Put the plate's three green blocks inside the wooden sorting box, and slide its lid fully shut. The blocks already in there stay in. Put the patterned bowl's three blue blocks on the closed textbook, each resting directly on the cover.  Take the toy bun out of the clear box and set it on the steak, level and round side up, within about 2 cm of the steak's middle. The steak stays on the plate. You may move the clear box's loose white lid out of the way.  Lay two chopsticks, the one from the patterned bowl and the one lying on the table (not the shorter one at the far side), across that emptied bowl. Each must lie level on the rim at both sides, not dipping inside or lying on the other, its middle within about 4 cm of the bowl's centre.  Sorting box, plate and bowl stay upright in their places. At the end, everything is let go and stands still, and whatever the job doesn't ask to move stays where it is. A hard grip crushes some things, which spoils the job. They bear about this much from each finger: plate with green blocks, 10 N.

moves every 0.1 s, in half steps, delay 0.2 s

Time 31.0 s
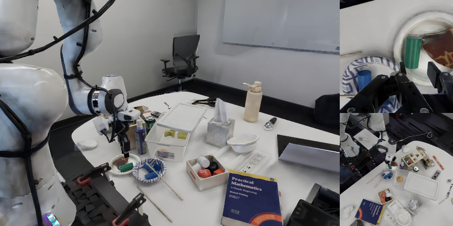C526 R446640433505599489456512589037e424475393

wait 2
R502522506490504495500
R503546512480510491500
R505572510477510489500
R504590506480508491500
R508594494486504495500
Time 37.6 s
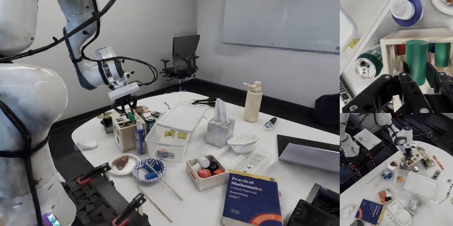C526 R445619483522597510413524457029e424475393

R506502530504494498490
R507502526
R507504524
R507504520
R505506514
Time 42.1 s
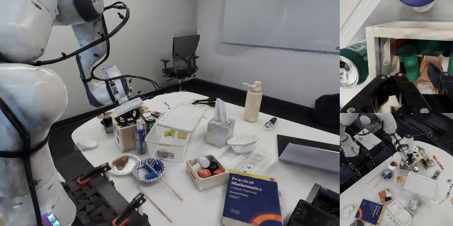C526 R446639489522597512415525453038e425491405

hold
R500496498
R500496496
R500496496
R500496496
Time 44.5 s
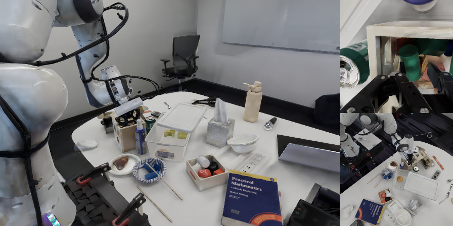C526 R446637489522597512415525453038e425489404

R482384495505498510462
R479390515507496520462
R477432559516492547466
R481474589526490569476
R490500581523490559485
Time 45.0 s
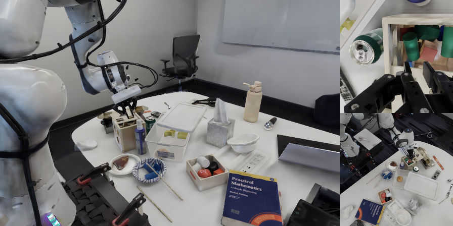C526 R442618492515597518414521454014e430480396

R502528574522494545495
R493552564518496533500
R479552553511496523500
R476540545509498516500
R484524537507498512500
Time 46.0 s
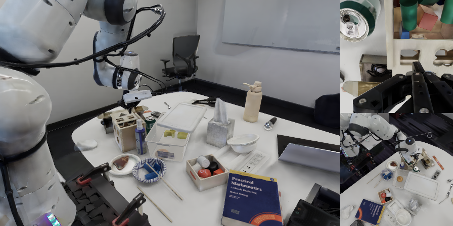C526 R441621502485595529412501452000e450488395

R498508508
R500504502
hold
R500496498
R500496498
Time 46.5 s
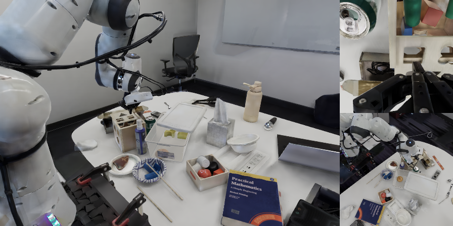C526 R441623504483594530412500452000e452491396

R500496496
R500498496
R500498496
R500498496
R500498496
R500498496
R500498496
R500498496
R500498496
R500498496
R500498496
R500498496
R500510500
R502522504
R502532502
R502542502
R502548500
R502550500
R502540504
R502530506
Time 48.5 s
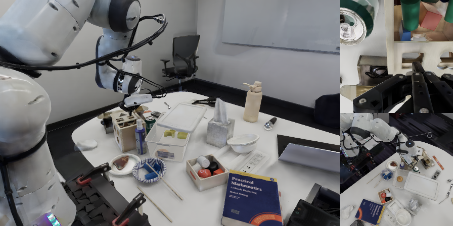C526 R440626503483594529412498452000e452492397

R506522500
R512520491
R517520479
R520518467
R526516453
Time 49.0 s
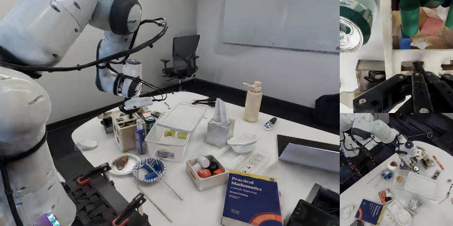C526 R441629501483594530412499452000e453493397

R527512443
R529506434
R526500431
R521496439
R517494445
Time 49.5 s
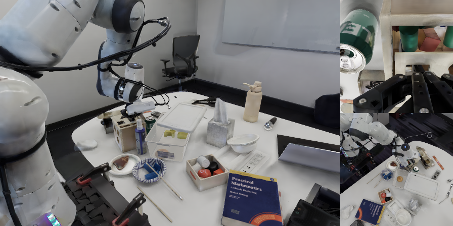C526 R445631493483594530412499453000e456491395

R512492455
R510492463
R507494476
R503494486
R502496492
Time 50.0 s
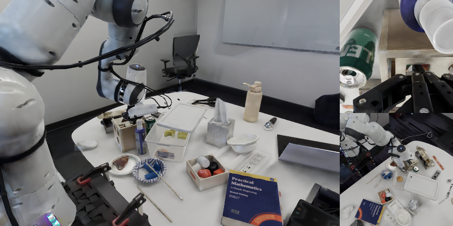C526 R448631485483594530412499453000e458488391

R500498496
hold
hold
hold
hold
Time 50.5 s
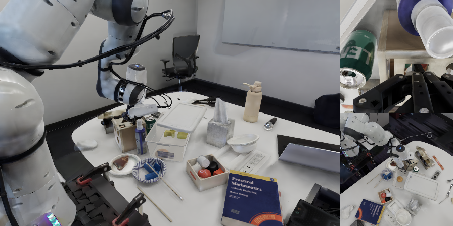C526 R448630484483594530412500452000e458487390

hold
hold
hold
hold
R498482494
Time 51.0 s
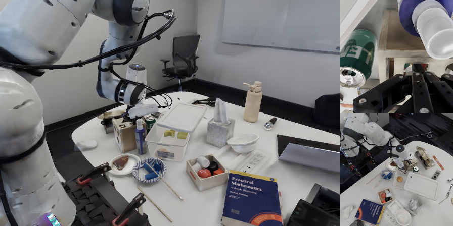C526 R448630484483594530413500451000e459486388

R497462488
R495426484
R493394482
R507380480494504498540
R523378475488508499540
R568412462476520501540
R606446452466530504540
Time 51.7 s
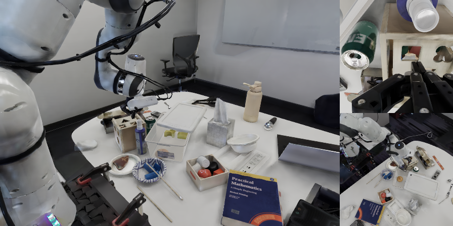C526 R449615483484594531412500452013e458479382

R629490443462536506540
R639518447462538508540
R636546451466538510540
R628564455468536510538
R614586464471534512529
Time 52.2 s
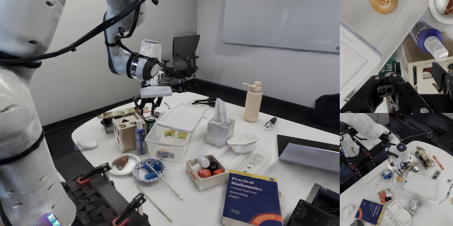C526 R474611469488599512405492471059e459473375

R607600470473534511520
R572614490480524509511
R538624508488514507500
R505620518492508504500
R487614523496504502500
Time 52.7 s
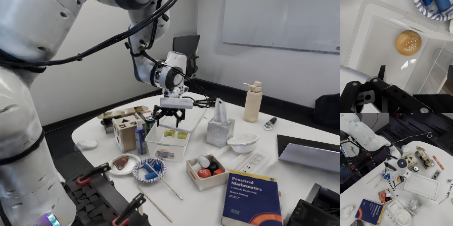C526 R493627458485599500402485489088e466483379

R483592521
R485574513
R493548512
R501528516
R505514518
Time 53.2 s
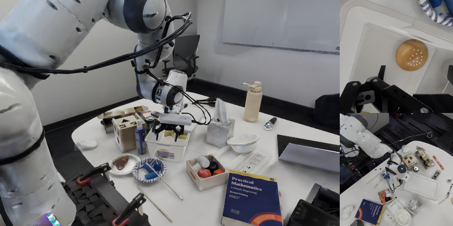C526 R489643457482598499402482491088e470492383

R505510520
R505510520
R505510518
R503510516
R501510512
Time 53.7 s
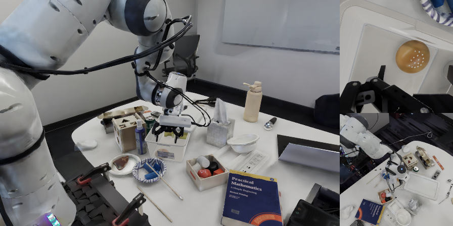C526 R490643458483599499402483491088e470494384

R500508506
R502504502
hold
hold
hold
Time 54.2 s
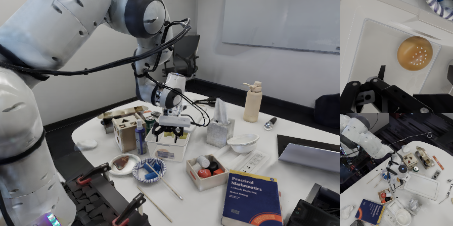C526 R490645459484599499402484492088e470496386

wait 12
R496498498
R496498498
R498524504
R499550510500498500500
R497572510
R495588512
R494588508
R494582502
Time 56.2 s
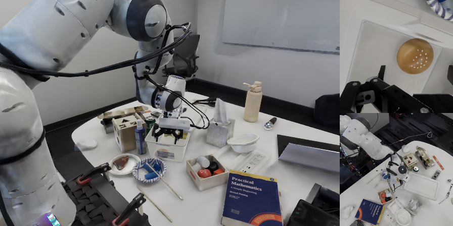C526 R488650459482598499402482492088e471498387

R502562504
R508546506500496494500
R513530509500496494500
R515524509500498494500
R515520509500498494500
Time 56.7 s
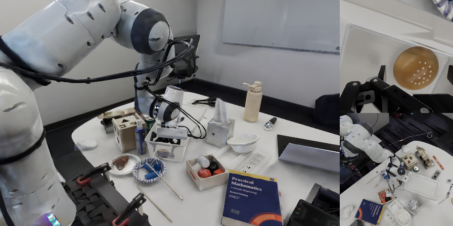C526 R486659458482598499402482491088e472505389

R515520509498498494500
R522518509499498488500
R531516510499498484500
R535510510501498480500
R539506510501500476500
R538502508501500476500
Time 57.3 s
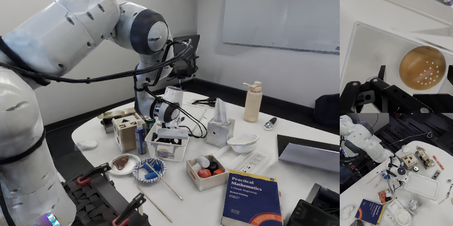C526 R489660459487599499401487490088e470505391

R538498504501502476500
R530500498499502482500
R522502493499502488500
R514504491498502492500
R511504489498502494500
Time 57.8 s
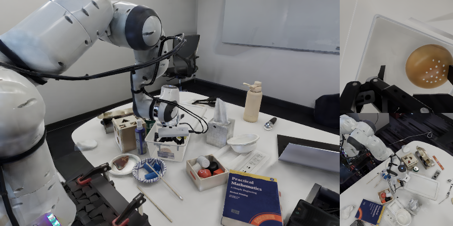C526 R493659461497600500401497490088e466505394

R509504489
R507506490
R505506490
R503506490
R503506490
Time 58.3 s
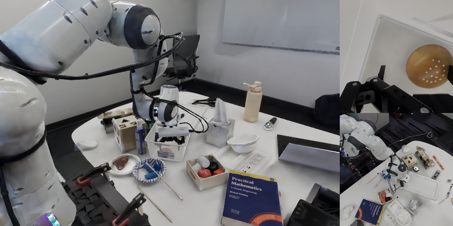C526 R494659461499600500401499490088e465505394

R503506490
R495508490498492498500
R485508491500484498500
R475510489500476498500
R467512490498470498500
R465520488498474500500
R472524491498478500500
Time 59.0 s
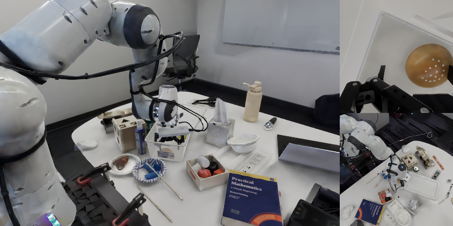C526 R493659461500600500402500482088e465505395

R484518497500486500500
R494514498500490500500
R500508500502492500500
R502506500502492500500
R502504502502494500460
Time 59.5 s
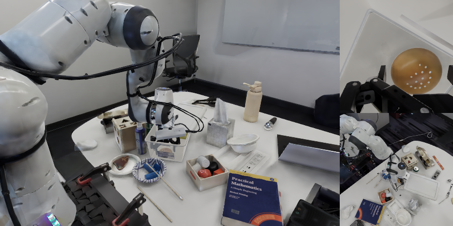C526 R489661460500600499403500476088e464505396

R502504500500494500460
R502504500500496500460
R500504500500498500460
R500504500500498500460
R500504500500500500460
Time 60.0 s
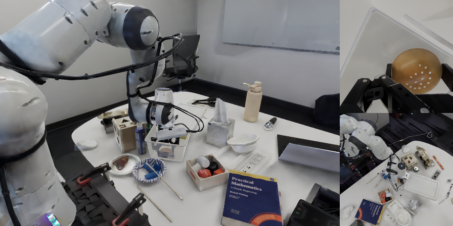C526 R489661460500600500404500474072e464505396

R500504500500500500460
R500504500
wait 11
R498484494
R493462488
R491430486
R491400482
R491372484
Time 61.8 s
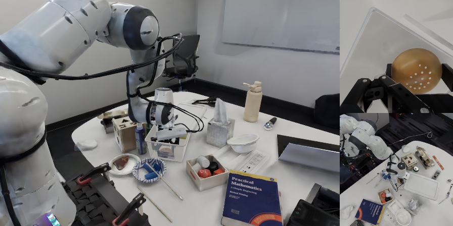C526 R489661459500600500404500473072e464503395

R491358484
R487356481
R483358479496502504490
R474366465496502506490
R466374454496502506490
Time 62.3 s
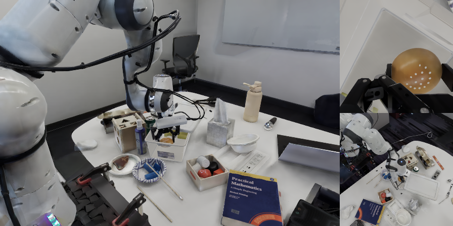C526 R491642461503600502404503473072e461490390

R434394423494502506490
R405412401494502506490
R368434395494502504490
R347446400
R334472421
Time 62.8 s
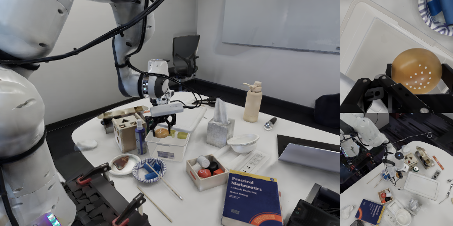C526 R481628452501600500404501471072e455477383

R329492439
R340526464
R355556484
R388578498
R412598509
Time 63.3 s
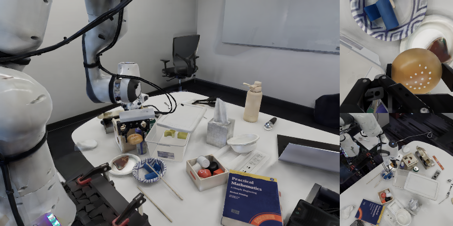C526 R450631442499600500404499471072e444472384

R448602509
R477600511
R497584512
R505568512
R505550510
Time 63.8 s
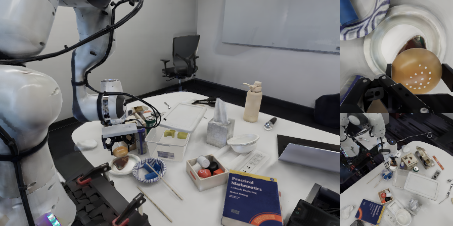C526 R438649441500600499404500471072e437482397

R500536508
R499522510
R497514510
R497506510
R497502510
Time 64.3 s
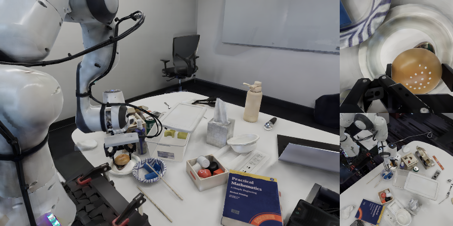C526 R438657441500600499404500471072e437490402

R499498510
R498498508
R496498508500504500514
R496498508500504500514
R496498506500504500514
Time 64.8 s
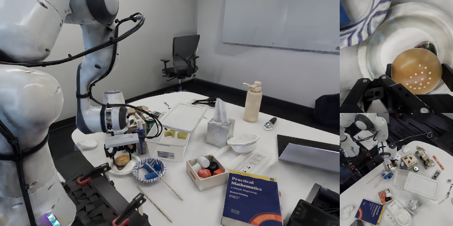C526 R439657442500600500404500472072e436491402

R498498504500504500508
hold
hold
hold
hold
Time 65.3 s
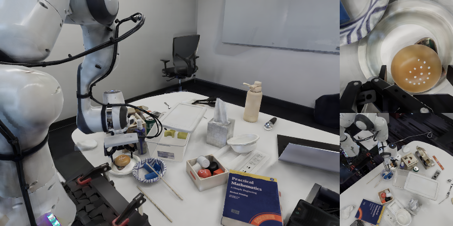C526 R438657443500600500404500474086e436490402

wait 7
R498480496
R498460494
R499424488
R501392480
R521384445506486506460
R543388412515472509460
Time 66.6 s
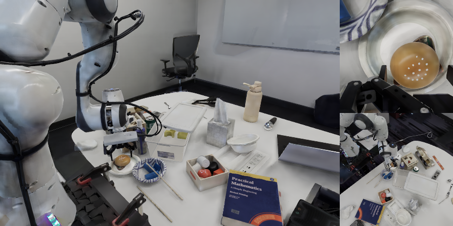C526 R438652443500600500404500473086e438486399

R580414382517462511460
R605436372521460513460
R618458380523462513467
R623470393523464513477
R625482407523468511487
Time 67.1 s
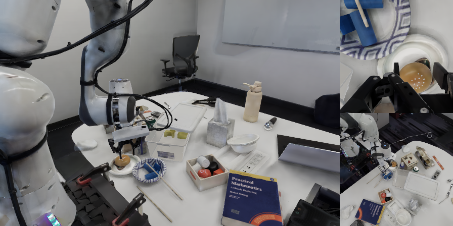C526 R453640426494600506410498456043e453476381

R628488417521470511500
R626498423520470509500
R588502453516476507500
R592508459518474509500
R590512463518470509500
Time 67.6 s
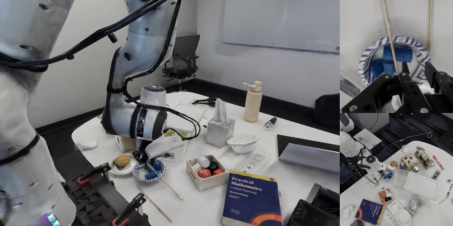C526 R478638407487598514418497442030e475477352

R604512462521468511500
R591510469518474509500
R567510482518482509500
R530508504514488507500
R505504520512492505500
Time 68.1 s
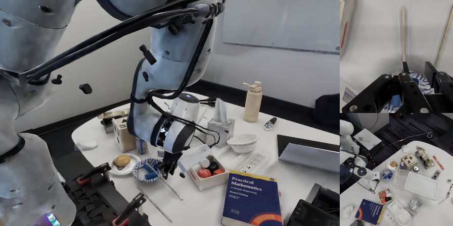C526 R496639396481597517428498431030e484483328

R495500524508494504500
R493498522506496504500
R497498516506496504500
R499498512506496502500
R501498510
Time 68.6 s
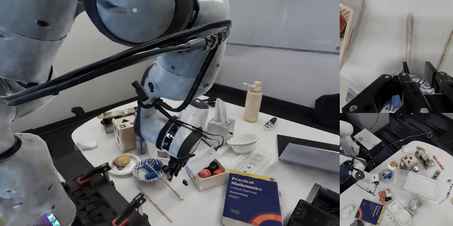C526 R496640397479596519430499429030e486487322

R500500506
hold
hold
hold
hold
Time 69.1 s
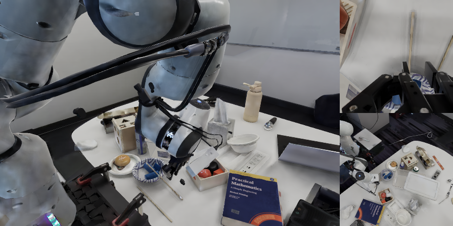C526 R496640398478595520431500427030e487487322

hold
R487516515
R473532527500502500500
R464558534
R464576534
R471578526496504498500
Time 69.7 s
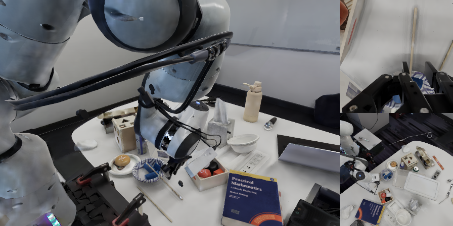C526 R494642401477595522431501427030e488490325

R481572517496504496500
R492552506496504496500
R500534500
R506520498
R508512496
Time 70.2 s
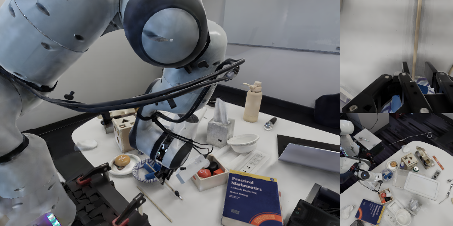C526 R488653405477595522431500428030e492496335

R506508496
R504506496
R502506496496502496470
R500504498498502498470
R500502498498502498474
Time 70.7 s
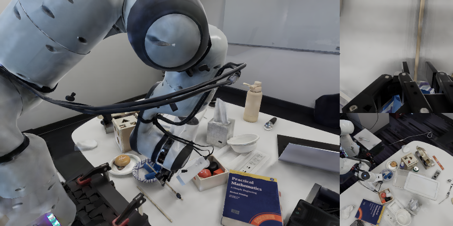C526 R489654405478595521431500428026e493498336

R502500498498502500483
R502500498498502500493
hold
hold
hold
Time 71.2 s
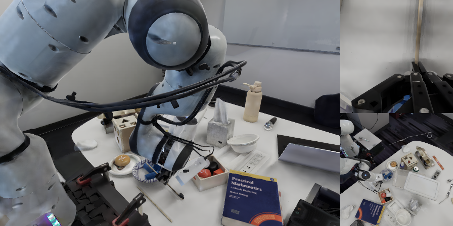C526 R489655405479595521430500429004e493498337

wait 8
R498480496
R498462494
R521442473494498492496
R541428450487500487496
R572442418477500477496
R595460395470500470496
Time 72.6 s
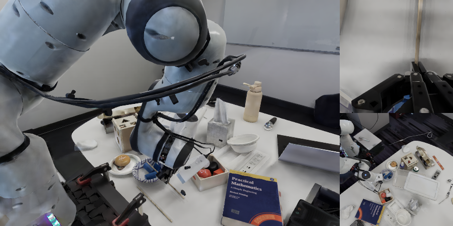C526 R492651403481596518430500428004e491494338

R595496395470500470496
R583524412472500471496
R556546453483500481496
R531562482493500490496
R508562502
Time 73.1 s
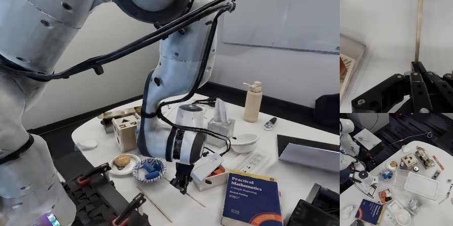C526 R509650384499600500430499428004e486487345

R498562504
R494550504
R496538504506500502496
R498526506
R498520508
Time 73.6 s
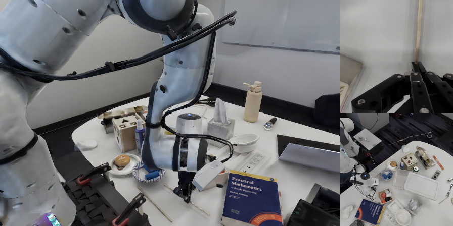C526 R510658383500600497431498428004e487491353

R498514508
R496512508
R494512506506502500518
R494512506506502500518
R494510504504500502516
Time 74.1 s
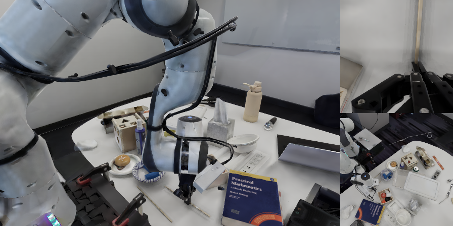C526 R511659384500600498431499428005e488493354

R496508504502500502507
R500504502
hold
hold
hold
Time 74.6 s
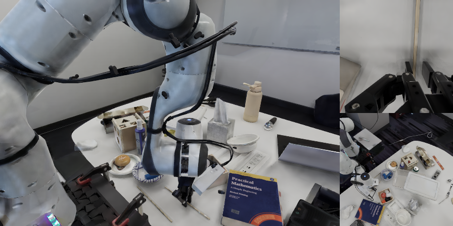C526 R510661384500600499430500428022e488495354

hold
hold
hold
hold
hold
hold
